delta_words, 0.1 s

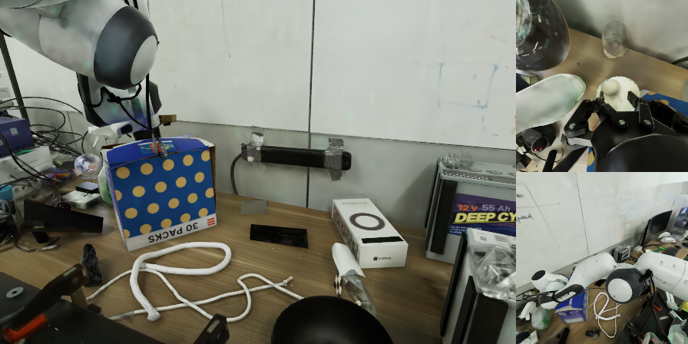R -326 356 919, 6 98 17, 99 -3 -14, 56. Camera 448, -1 36 93, 100 3 0

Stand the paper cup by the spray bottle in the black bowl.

R left 1 down 3 away 2 ccw 1 close 1
